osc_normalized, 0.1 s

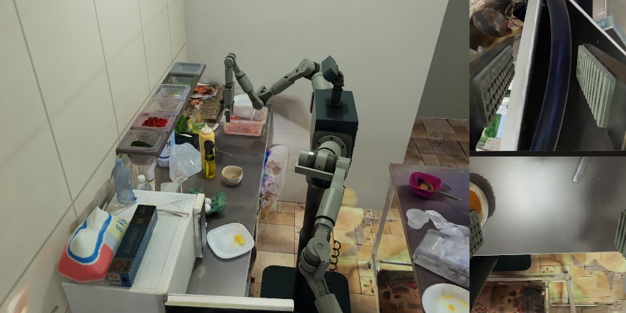R 456 -425 293, 0 -2 -100, -3 -100 2, 81. L 51 795 178, 48 -54 -69, 66 74 -11, 43. Camera 146 1552 1404, 12 -82 -56, -99 -14 0

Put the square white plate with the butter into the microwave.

[0.000, 0.000, 0.000, 0.000, 0.000, 0.000, -1.00, -0.049, -0.151, -0.053, -0.164, 0.051, 0.187, -0.10]
